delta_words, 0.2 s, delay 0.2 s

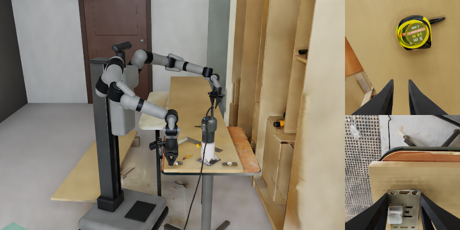R -6 776 1437, -1 100 0, 0 0 100, 37. L 274 674 1997, -15 98 -14, -93 -9 35, 18. Camera 795, 0 34 94, 100 0 0

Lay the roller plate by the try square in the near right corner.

R right 2 down 3 away 2 tipaway 0 close 37 L right 0 open 1
